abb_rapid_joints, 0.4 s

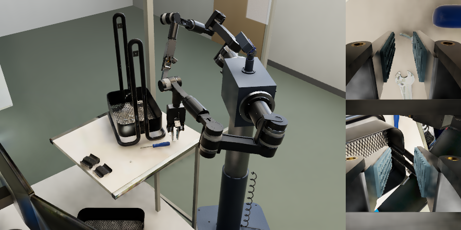R joints 33 25 -99 129 79 -141, 406 -167 306, 25 62 -74, -14 78 61, 25. L joints -10 96 -61 82 -92 15, 364 -1 34, 3 -3 -100, 99 13 3, 20. Camera 539 1559 1251, -9 -82 -56, -99 10 0
T_ROB_R: MoveAbsJ [32.8,24.8,-99.4,129.1,78.7,-141.3], vmax, fine, tool0;
T_ROB_R: g_MoveTo 25.1;
T_ROB_L: MoveAbsJ [-10.1,95.7,-61.3,81.7,-91.8,15.3], vmax, fine, tool0;
T_ROB_L: g_MoveTo 19.7;

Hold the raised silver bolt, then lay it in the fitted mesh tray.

T_ROB_R: g_MoveTo 26.9;
T_ROB_L: MoveAbsJ [-10.1,96.3,-60.2,81.0,-92.9,15.3], vmax, fine, tool0;
T_ROB_L: g_MoveTo 21.7;
